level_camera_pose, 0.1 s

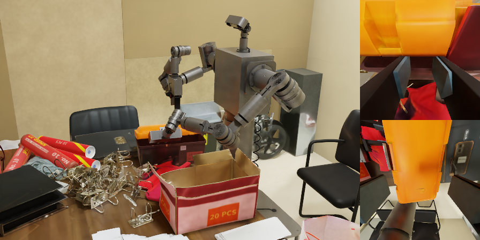R -25 623 1947, 1 100 -7, -22 7 97, 82. L -94 771 1811, -19 55 81, 97 0 22, 31. Camera 934, 0 34 94, 100 0 0
R494656737501600493478507597082 L477693703481555581597500522031

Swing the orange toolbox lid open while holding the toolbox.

L476690704482557580597500522030
